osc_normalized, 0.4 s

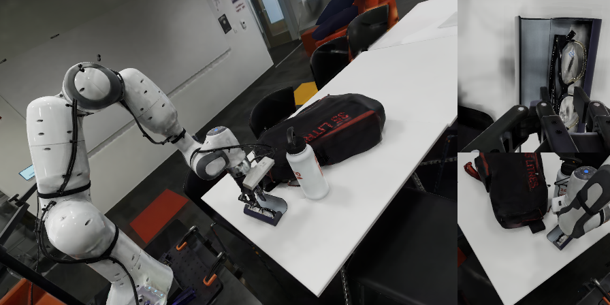R 452 -13 58, -2 -2 -100, -99 -11 2, 27. Camera 156 -692 681, 36 82 -44, 68 -56 -48

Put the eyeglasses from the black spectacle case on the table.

[-0.029, 0.003, -0.070, -0.009, 0.002, 0.007, 0.34]
